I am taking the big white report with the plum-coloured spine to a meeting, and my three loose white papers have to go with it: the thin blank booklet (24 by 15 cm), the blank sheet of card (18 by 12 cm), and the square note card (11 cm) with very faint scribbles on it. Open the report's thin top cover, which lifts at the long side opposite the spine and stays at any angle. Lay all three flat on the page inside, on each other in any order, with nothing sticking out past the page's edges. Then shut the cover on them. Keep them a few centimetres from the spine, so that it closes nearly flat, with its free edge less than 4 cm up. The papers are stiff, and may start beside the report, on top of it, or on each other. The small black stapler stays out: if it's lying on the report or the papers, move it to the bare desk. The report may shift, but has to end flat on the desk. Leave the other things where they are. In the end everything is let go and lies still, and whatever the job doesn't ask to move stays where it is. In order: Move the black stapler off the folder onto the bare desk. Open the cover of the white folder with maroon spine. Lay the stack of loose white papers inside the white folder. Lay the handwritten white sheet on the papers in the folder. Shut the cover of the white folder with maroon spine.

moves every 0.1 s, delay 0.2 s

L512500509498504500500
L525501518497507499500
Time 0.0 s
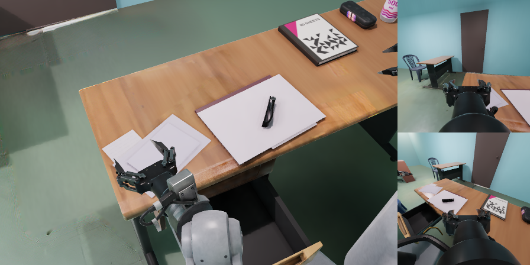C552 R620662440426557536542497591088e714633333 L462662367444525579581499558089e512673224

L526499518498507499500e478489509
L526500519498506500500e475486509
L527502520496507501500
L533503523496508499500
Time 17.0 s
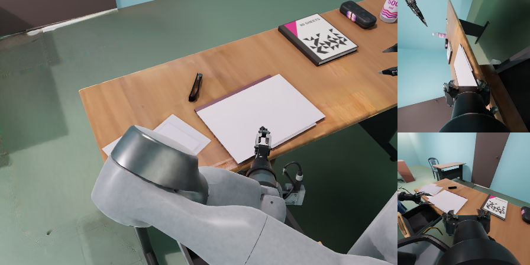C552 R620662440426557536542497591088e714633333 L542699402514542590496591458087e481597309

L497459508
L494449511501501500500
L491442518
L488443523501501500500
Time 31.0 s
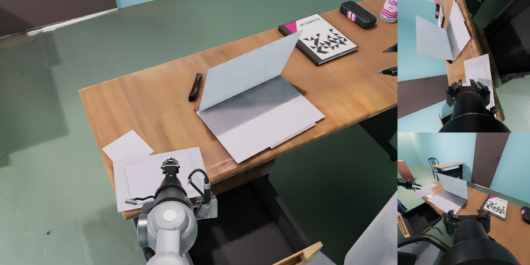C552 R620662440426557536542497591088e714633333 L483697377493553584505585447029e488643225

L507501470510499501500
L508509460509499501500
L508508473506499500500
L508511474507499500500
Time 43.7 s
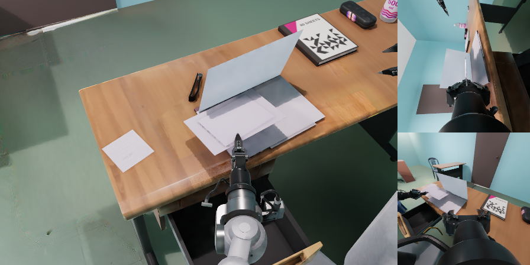C552 R620662440426557536542497591088e714633333 L528688402503511599508599489004e499671241

L522500517497501498497
L523504519496501497497
L527502520496502496497
L521503516496501497497
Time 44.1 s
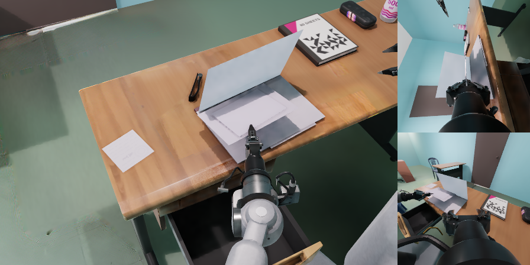C552 R620662440426557536542497591088e714633333 L538689409505515599512598484004e501677250

L513501510
L510505507498501498497
L508509506496501498497
L509509505496501498497e509508507
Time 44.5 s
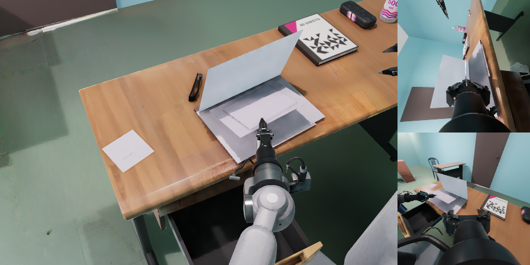C552 R620662440426557536542497591088e714633333 L543690414506519598515597480004e504680257

L507506505498500498497e510508504
L505506504498500498497
L505507503498500498497
L505505503498500498497
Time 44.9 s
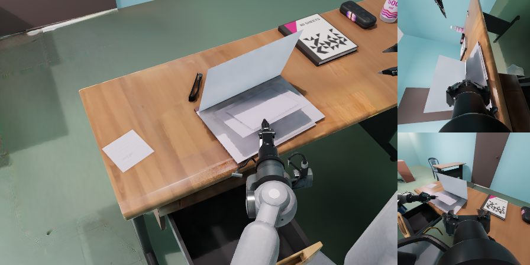C552 R620662440426557536542497591088e714633333 L546694416507524597517595475004e506683259

L506505504498501498497
L505504503
L502501502e506505501
L502500501e506504500
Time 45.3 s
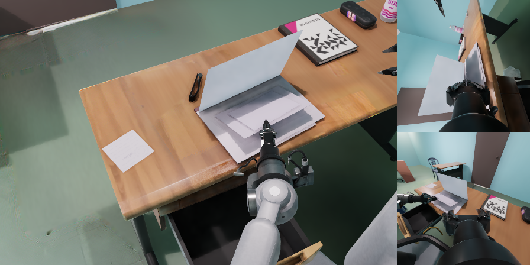C552 R620662440426557536542497591088e714633333 L547696417508526596519594473004e507683261

hold
hold
hold
hold
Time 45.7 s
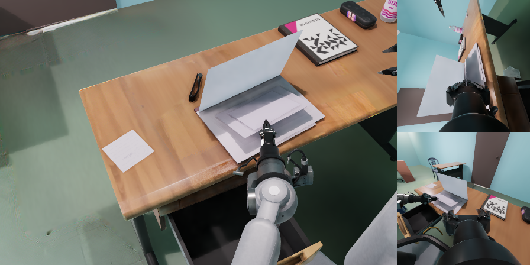C552 R620662440426557536542497591088e714633333 L547696417508526596519594473004e508684261

hold
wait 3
L502502497493501502527
L504505494486502505527
L503501498485503507522
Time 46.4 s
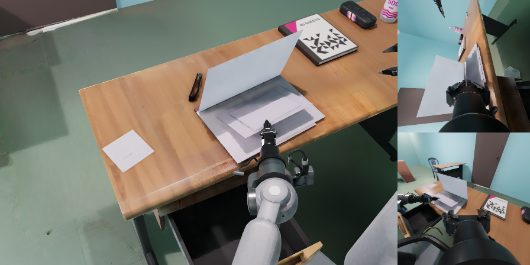C552 R620662440426557536542497591088e714633333 L547698416508531595518593468008e507683263

L502501502485504506506
L500506499485504506500e494495527
L500510494485503507500e498497523
L500507492485502506500
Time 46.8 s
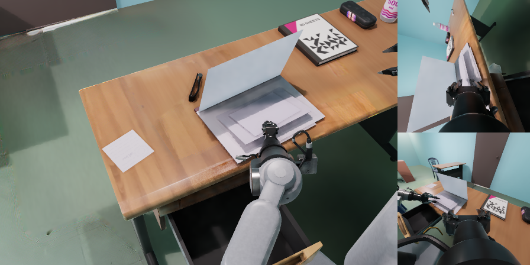C552 R620662440426557536542497591088e714633333 L548701415509553584508584447030e502680272

L499500493485503506500
L500497493485504506500
L499497494485503507500e495486536
L499496492492502504500e498494517
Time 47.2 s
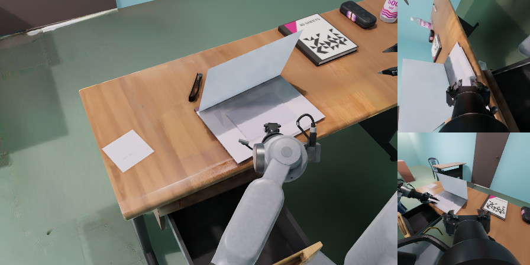C552 R620662440426557536542497591088e714633333 L548704411507572569499570428030e500677282

L499494490
L497492488
L499487490
L485485497499497500500
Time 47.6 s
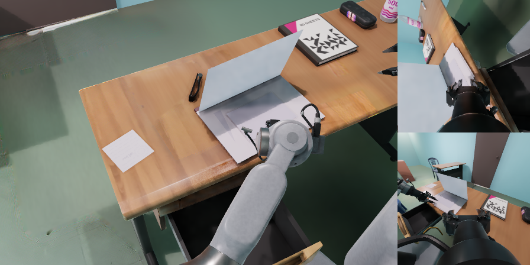C552 R620662440426557536542497591088e714633333 L548702407506577564496564424030e498674287

L469487502499494500500
L472492503499494500500
L471495502499495500500
L467495502499496500500
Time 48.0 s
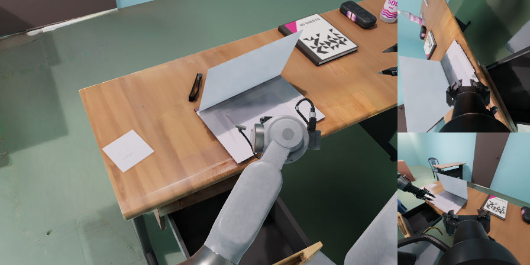C552 R620662440426557536542497591088e714633333 L541697407502577563500564423030e495672286

L459494503499495501500
L460495503499496501500
L460496502498496500500
L459496503499496500500
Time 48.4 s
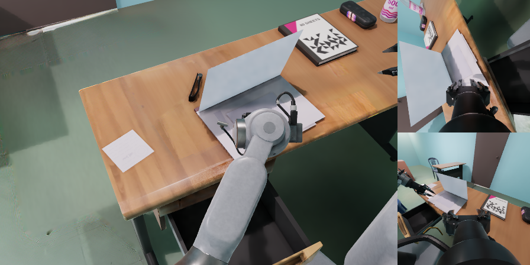C552 R620662440426557536542497591088e714633333 L528696408500578562504562422030e492669284

L459496503499496500500e485483493
L459497502499496500500e484482493
L458496503499496501500
L460497503499496501500
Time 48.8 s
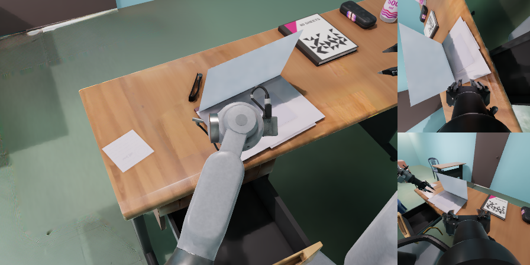C552 R620662440426557536542497591088e714633333 L513694409497579561508561421030e488665282

L459497503499496500500
L460498502499496500500e488484495
L459498503499496500500e488483495
L459498502499496501500
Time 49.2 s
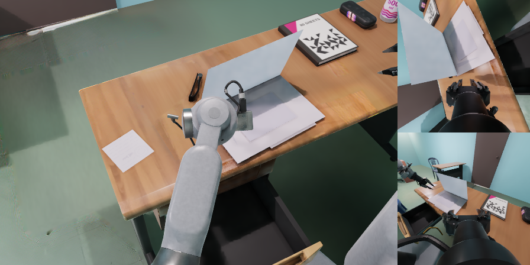C552 R620662440426557536542497591088e714633333 L501694410495580560511560421030e485661281

L460499502499496500500
L459499502499496500500
L458499503499496500500
L459499502499496500500e492486500
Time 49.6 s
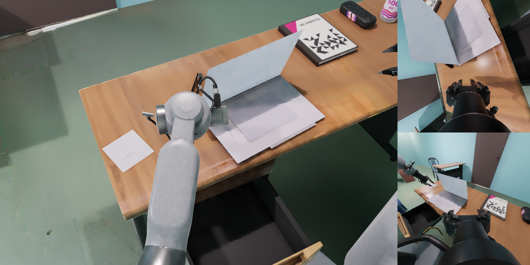C552 R620662440426557536542497591088e714633333 L484694411492581558515559420030e482656280

L459499502499495500500e492486501
L459501501499495501500
L461502502499496500500
L462503502499496500500
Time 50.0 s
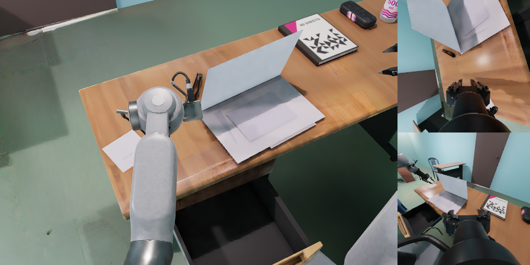C552 R620662440426557536542497591088e714633333 L469694412489581557519558421030e480653281

L461502503499495500500
L462503503499495500500
L461504504499494500500
L464505503499493500500
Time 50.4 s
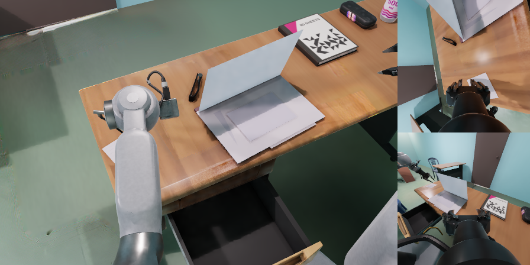C552 R620662440426557536542497591088e714633333 L454696413486583555524556421030e479650284

L469505503498494499500
L476504502499496499500
L482506501499496500500
L488509500499496500500
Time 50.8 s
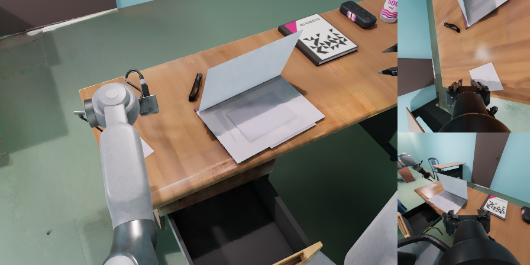C552 R620662440426557536542497591088e714633333 L442698414483584552530555422030e480649288

L492509502499496500500
L493508501499497500500
L494506501
L493505500500498501500
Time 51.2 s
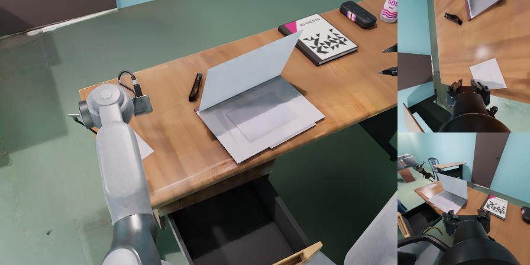C552 R620662440426557536542497591088e714633333 L438702414480584550534554423030e480649290

L494504500499498501500
L496506500499498500500
L496505500
L496502500
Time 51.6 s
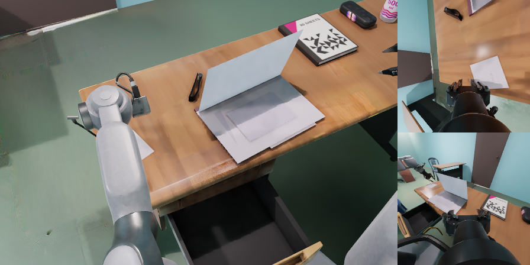C552 R620662440426557536542497591088e714633333 L436704414479585549536553423030e481649291

hold
hold
hold
hold
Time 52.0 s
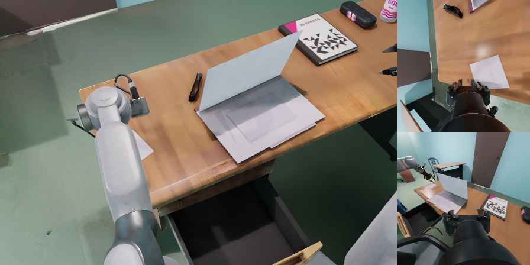C552 R620662440426557536542497591088e714633333 L435705414479585549536553423030e481649292

L500504499
L501510498
L505510493
L509506489
L512503484
L514503482
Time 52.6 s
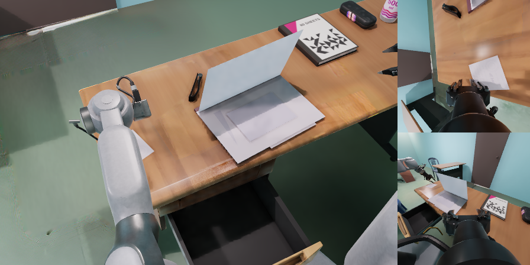C552 R620662440426557536542497591088e714633333 L437707413478584549536554424030e481651289

L518503478
L521504475
L523504474
L524503473
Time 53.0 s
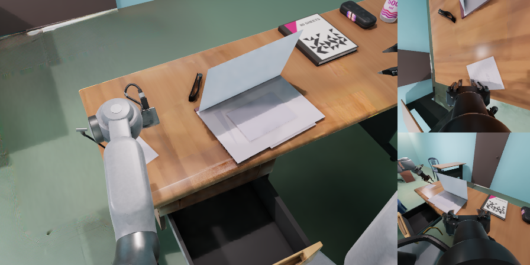C552 R620662440426557536542497591088e714633333 L442707407478584549536554424029e480652282

L525503473
L524503473
L524504474
L524504473
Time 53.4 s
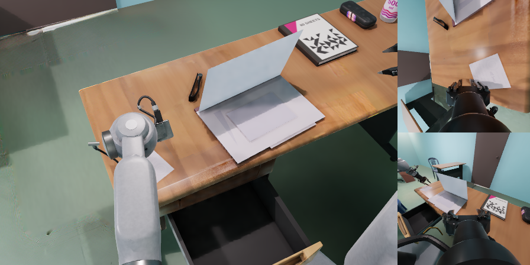C552 R620662440426557536542497591088e714633333 L452707396478584549536554424029e480654270

L523504474
L522504475
L517504481
L513504485
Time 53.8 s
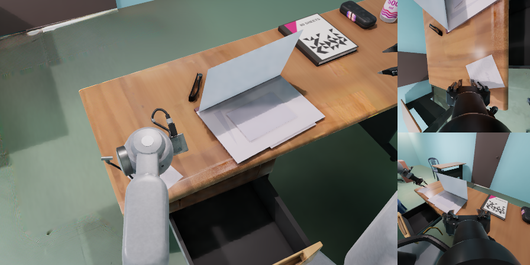C552 R620662440426557536542497591088e714633333 L460707388478584549536554424029e481655261

L507497491
L503490494
L503483492505500501500
L503479488511501503500
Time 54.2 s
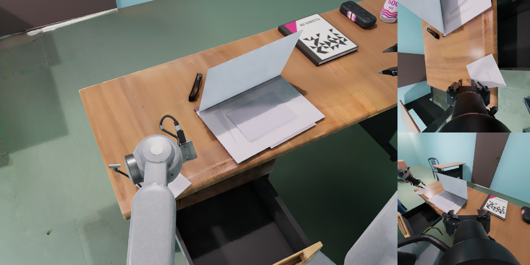C552 R620662440426557536542497591088e714633333 L463706384478585549536553423029e481655256

L509486476514503504500
L513488471516505504500
L516494465516505504500
L517496462516504505500
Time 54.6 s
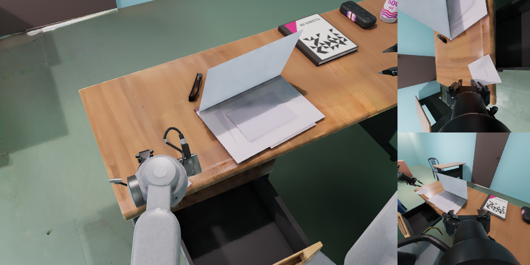C552 R620662440426557536542497591088e714633333 L466697378476571566529570435029e485651239

L513502473509503502500
L513505473509503502500
L512500471515504504500e516463461
L516511461515504504500
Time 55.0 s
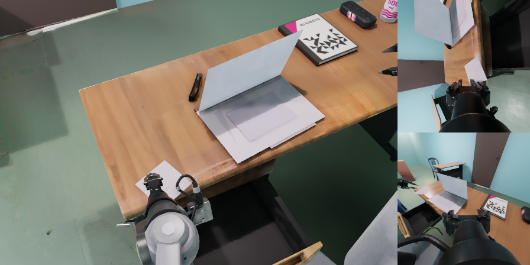C552 R620662440426557536542497591088e714633333 L470694369476554581521584450029e492641218

L515513464515504504500
L513517468515505505500
L510519472513504504500
L505518481507502501500
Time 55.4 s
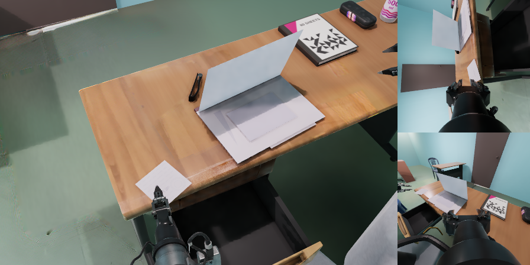C552 R620662440426557536542497591088e714633333 L476695357479529593511596473029e497630208

L503515487508502502500
L503510489512503504500
L502515488509502502500
L500514492506501501500
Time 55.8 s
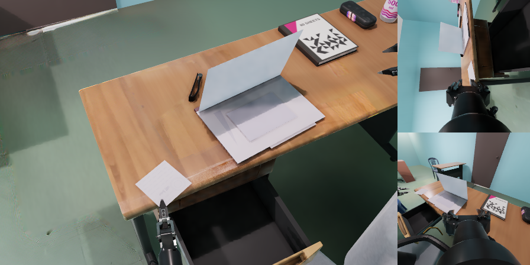C552 R620662440426557536542497591088e714633333 L479698351482515597506599486029e499632207

L499511495504500501500
L500512496503500501500
L501510497503501501500
L500510497504501501500
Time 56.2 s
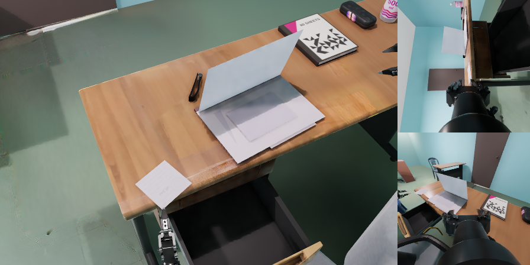C552 R620662440426557536542497591088e714633333 L479702349484505599503600496029e502640207

L499508497504501501500
L499506498
L498503499
hold
